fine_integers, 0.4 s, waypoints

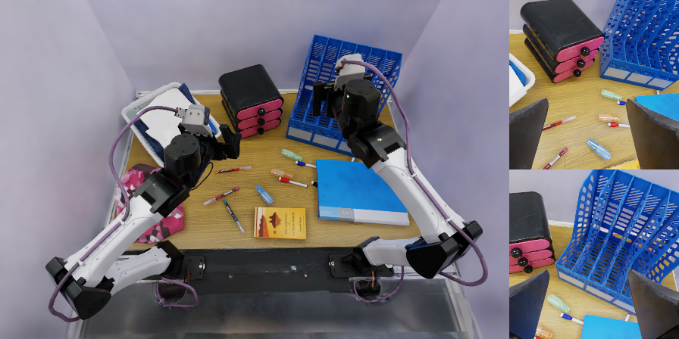R 387 -180 383, 98 5 -20, 7 -99 14, 84. L 290 121 334, 93 -35 -15, -29 -91 29, 84. Camera -164 42 953, 48 -1 -87, -1 -100 0
38716,-17977,38317,23738,2219,19541,8440,29001,12085,33438,21076,-657,17168,8440

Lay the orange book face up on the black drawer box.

29765,-16293,29810,25049,1109,19928,7968,22760,8824,24468,21855,-1445,15741,7412
